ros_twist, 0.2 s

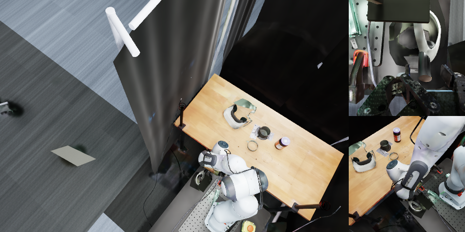R 147 269 44, -36 -5 -93, -9 100 -2, 55. Camera -253 241 1870, 28 25 -93, 66 -75 0

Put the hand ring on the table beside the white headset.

twist: {linear: {x: -0.010, y: -0.002, z: -0.027}, angular: {x: 0.00, y: -0.01, z: -0.02}}
gripper: {position: 0.055}
